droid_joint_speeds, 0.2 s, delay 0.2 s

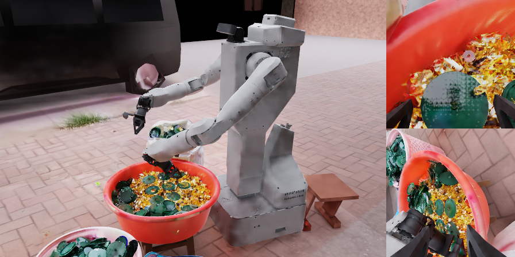R joints -18 -57 30 98 -129 -41 -30, 593 -267 367, 42 59 -69, -17 -70 -70, 39. L joints 55 12 -98 -55 17 -45 92, 408 -50 162, -75 -4 -66, -4 100 -1, 89. Camera 934 1631 1078, -33 -88 -34, -94 35 0

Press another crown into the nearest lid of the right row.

[0.00, 0.00, 0.00, 0.00, 0.00, 0.00, 0.00, 0.56, -0.01, 0.00, 0.00, 0.00, -0.02, 0.00, 0.00, 0.00]
